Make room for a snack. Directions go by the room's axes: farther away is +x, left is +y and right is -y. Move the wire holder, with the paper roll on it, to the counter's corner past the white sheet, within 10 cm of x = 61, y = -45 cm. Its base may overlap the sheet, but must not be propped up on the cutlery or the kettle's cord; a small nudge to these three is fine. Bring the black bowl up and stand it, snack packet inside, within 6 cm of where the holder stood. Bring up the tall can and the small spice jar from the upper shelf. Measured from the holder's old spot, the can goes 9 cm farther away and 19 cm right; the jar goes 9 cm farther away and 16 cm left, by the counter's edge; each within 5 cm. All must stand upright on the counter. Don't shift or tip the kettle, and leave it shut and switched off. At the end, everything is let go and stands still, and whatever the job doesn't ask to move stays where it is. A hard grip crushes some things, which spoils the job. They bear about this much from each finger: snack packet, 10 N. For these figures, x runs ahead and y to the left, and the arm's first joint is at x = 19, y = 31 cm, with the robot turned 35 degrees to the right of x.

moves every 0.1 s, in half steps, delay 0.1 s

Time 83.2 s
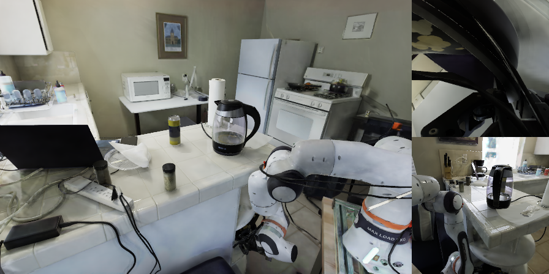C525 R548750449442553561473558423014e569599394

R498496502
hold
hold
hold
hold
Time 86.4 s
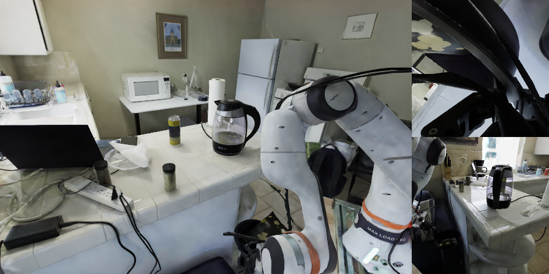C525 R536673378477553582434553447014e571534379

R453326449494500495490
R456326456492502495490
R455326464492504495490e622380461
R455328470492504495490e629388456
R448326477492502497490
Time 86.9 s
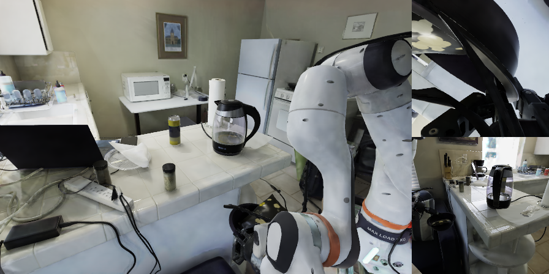C525 R528642369477551583435555448014e587514373

R438324480490500497490
R422328497490494499490
R410334512490490497490
R400352539490482497490
R394370556490476497490
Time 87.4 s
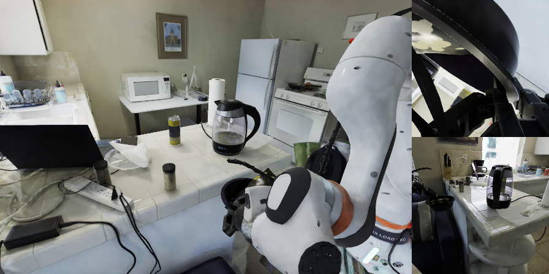C525 R518612370476551583436555447014e608499366

R388398582490468497490
R382418599492460497490
R376440617494454499490
R377458627496450500490
R386474624496450500490
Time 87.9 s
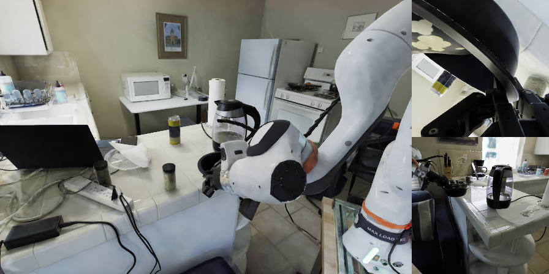C525 R500597388461553575448554434014e620495364

R388482616496452500490
R396490597496458500490
R396496578496462500490
R411510550494470499490
R423522531494478499490
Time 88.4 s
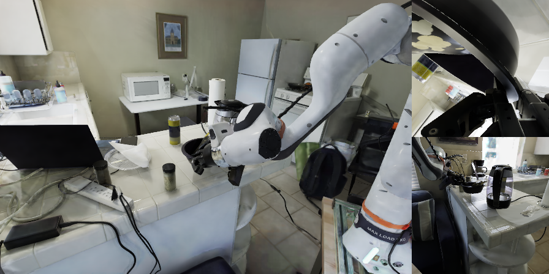C525 R488597409445553565465555425014e618496372

R439530512494484501490
R448532501494488501490
R454526500494492503490
R458520502495496506490
R459510504495496506490
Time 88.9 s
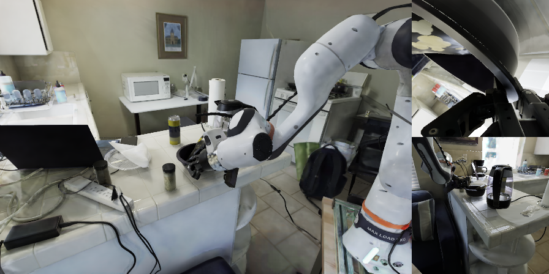C525 R484605411443556560472555422014e612499380

R461504506497498508490
R461500506497498508490
R463500505497498506490
R464498503497498506490
R466498503496498504490
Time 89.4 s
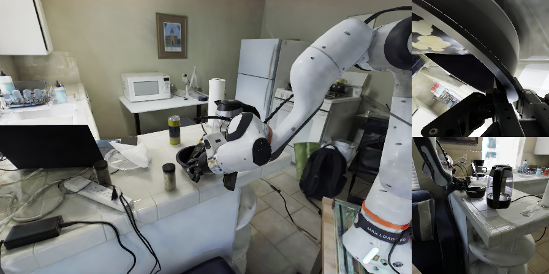C525 R483608412442555560472555422014e610500382

R466498503496498504490
R466498503496498504490
R466498503496498504490
R468498503496498504490
R476498502
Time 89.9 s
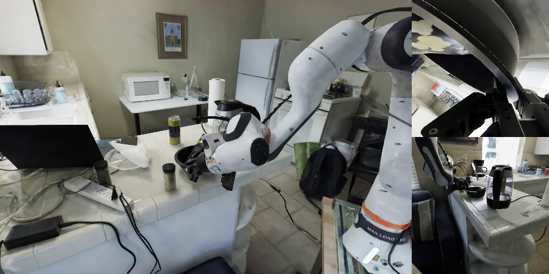C525 R481608412441555560471555421014e609500383

R486498501
R496498498
hold
R506498497
R506498497
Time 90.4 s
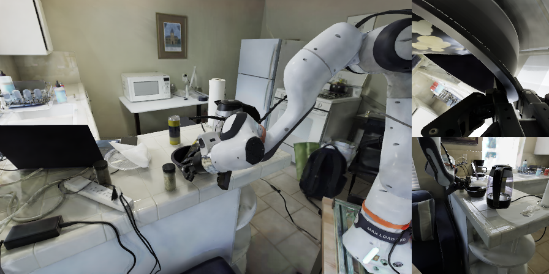C525 R478608413440555559471553421014e607502385

R506498497
R506498497
R506498497
R506498497
R506498499
R506498501
R508500503
R508500503
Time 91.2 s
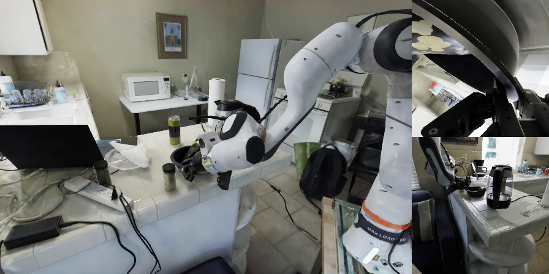C525 R478608412440555558471553420014e607502385

R508500503
R506500503
R504500502
R504500504
hold
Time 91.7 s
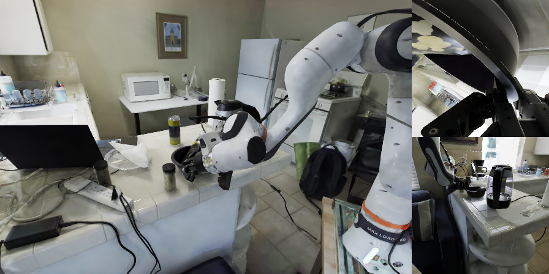C525 R479608412440555558472553420014e608501384

hold
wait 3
R500498502500502500514
hold
R498498502500502500509
R498496500
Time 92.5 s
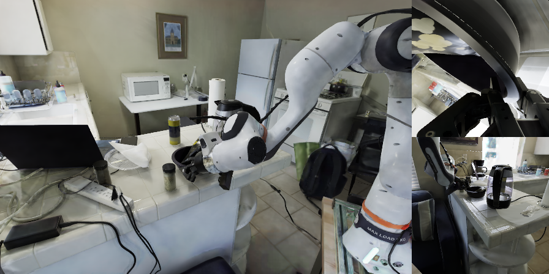C525 R479608412440555558472554420025e608501384

R498494500500502500510
R498494500500502500513
R511482485500502500518
R525470470500500500508
R545448450502500500507
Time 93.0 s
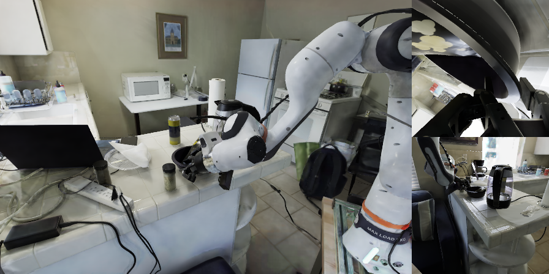C525 R480607412441555559470553420041e609501383

R562432436
R568414436
R570402442
R565390452
R560382458
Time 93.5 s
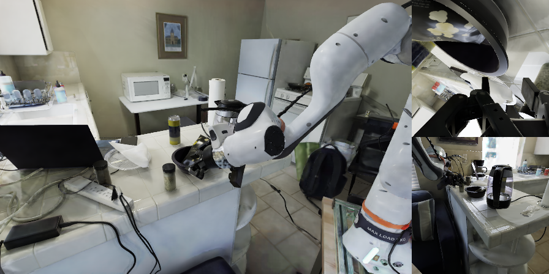C525 R487596402441556559470552420044e620495370

R550392465
R541404470
R530438481
R519468488
R511492493
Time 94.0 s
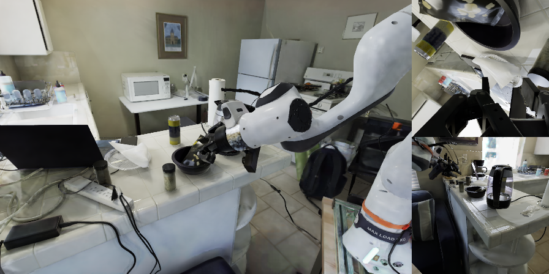C525 R494578397441554560469554422044e635493354

R505504494498494498500
R501506494496494498500
R497504494498494498500
R497500494
R497500494
